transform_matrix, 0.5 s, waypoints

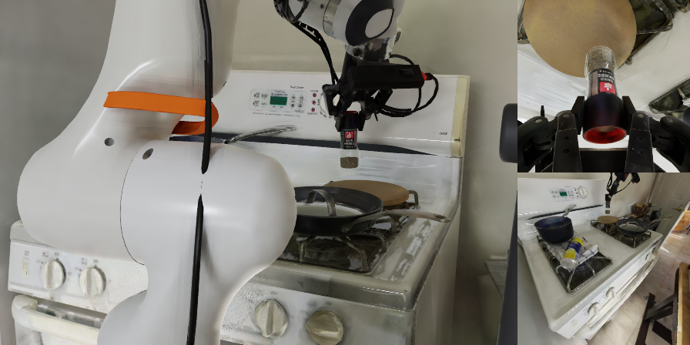R 737 -117 189, 43 20 -88, -43 90 -1, 42. Camera -481 -205 358, 95 22 -22, 22 -98 0
matrix: -0.794 -0.427 0.432 0.737 -0.380 0.904 0.195 -0.117 -0.474 -0.009 -0.880 0.189; gripper: 0.042

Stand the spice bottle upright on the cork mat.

matrix: -0.871 -0.163 0.465 0.743 -0.144 0.987 0.075 -0.184 -0.471 -0.002 -0.882 0.178; gripper: 0.002
